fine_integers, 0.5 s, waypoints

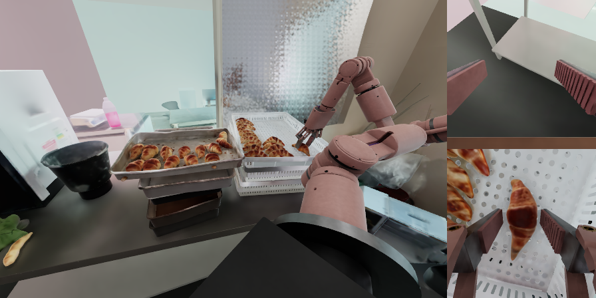R 231 -735 240, 25 -14 -96, -47 -88 0, 49. L 570 467 -173, 73 4 -68, 4 -100 -2, 81. Base. Head -44 29. Camera 37 -34 567, 63 -61 -48, -70 -72 0
23139,-73471,24011,29480,-7340,4334,4924,56986,46738,-17314,-28546,-406,-12428,8126,0,0,0,-7706,4980

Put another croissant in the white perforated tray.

23326,-73399,26518,29507,-7306,4360,5476,56980,46733,-17332,-28560,-420,-12426,8126,-2,1,3,-7691,4970
